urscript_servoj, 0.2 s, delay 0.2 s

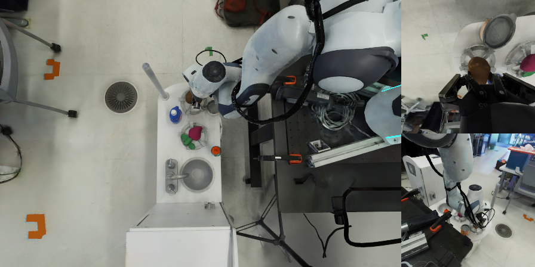R joints -13 80 -1 -87 -14 180 2, 622 -126 72, 22 -5 -97, 4 100 -5, 48. Camera 581 166 1035, 0 -13 -99, -100 -3 0
servoj([-0.2217, 1.3947, -0.0174, -1.5126, -0.2359, 3.1449, 0.0434])
rq_move(114)

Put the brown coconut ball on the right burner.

servoj([-0.2387, 1.4103, 0.0036, -1.4850, -0.2474, 3.1177, 0.0213])
rq_move(0)
